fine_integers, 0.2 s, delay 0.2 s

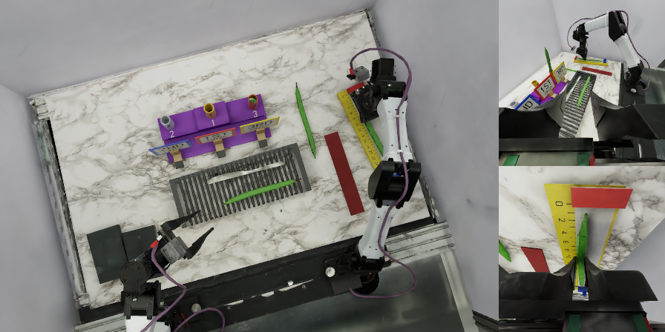R 434 -455 35, 11 4 -99, 19 -98 -2, 17. L 245 96 298, 39 -92 0, -92 -39 0, 49. Camera 236 -21 1342, 11 -3 -99, -27 -96 0
43360,-45472,3468,-30878,-3010,-1736,1662,24478,9644,29772,14977,-9938,14954,4902

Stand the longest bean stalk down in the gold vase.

43076,-41707,17850,-29507,-2657,-9127,0,24475,9641,29748,14984,-9936,14941,5044
